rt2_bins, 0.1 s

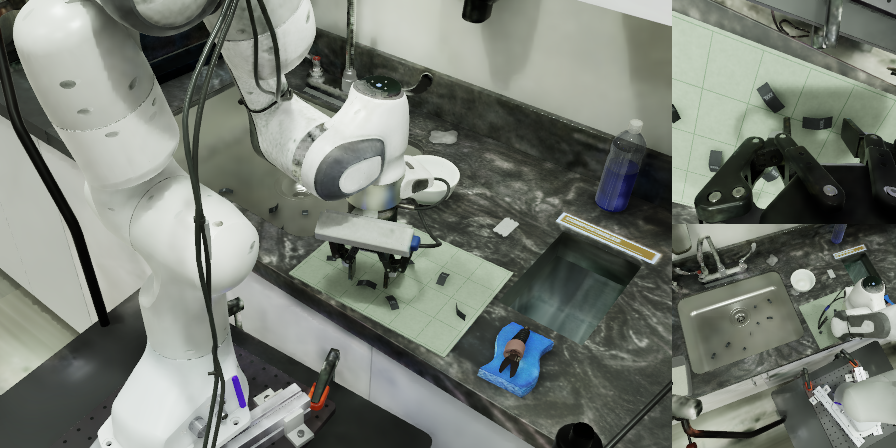R 294 -105 26, 0 0 -100, -30 96 0, 55. Camera -439 -544 830, 64 44 -63, 57 -82 1

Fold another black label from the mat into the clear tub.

0 128 128 128 128 128 128 97
